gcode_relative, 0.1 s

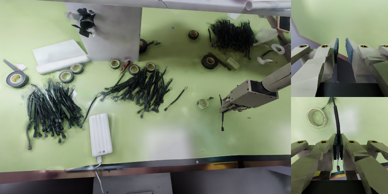R 490 -364 76, 0 0 -100, -29 -96 0, 4. L 505 501 132, -23 52 -82, 3 -84 -54, 14. Base. Head -8 65. Camera 344 -5 566, 40 -11 -91, -7 -99 8

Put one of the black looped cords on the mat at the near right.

T1 G91 G1 X2.7 Y-3.5 Z-0.4 A0.5 B-0.1 C0.9 S0.6
T2 G91 G1 X0.0 Y0.0 Z0.0 A0.0 B0.0 C0.0 S12.7
